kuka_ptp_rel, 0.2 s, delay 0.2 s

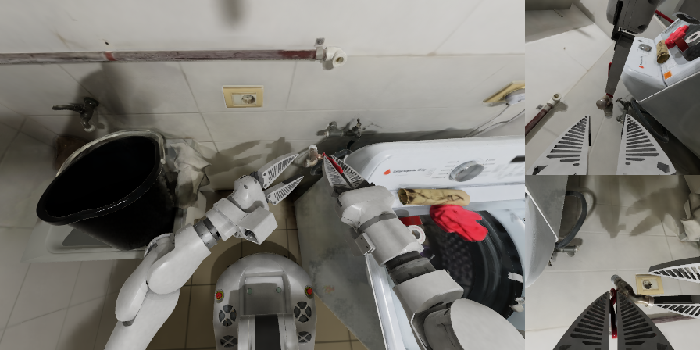R joints -16 -65 -64 -120 -87 17 43, 719 -153 156, 90 19 -40, -18 98 6, 10. L joints 41 22 28 -83 16 -10 -33, 713 -69 140, 61 -77 -17, -58 -29 -76, 56. Camera 532 23 560, 36 -2 -93, -3 -100 1

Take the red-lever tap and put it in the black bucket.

R: PTP_REL {A1 -0.74, A2 -0.27, A3 0.13, A4 -0.42, A5 -0.39, A6 -1.11, A7 -0.12}
R: GRIP(0.0)
L: PTP_REL {A1 -1.02, A2 -0.88, A3 0.53, A4 1.98, A5 0.31, A6 -0.59, A7 0.49}
L: GRIP(57.8)
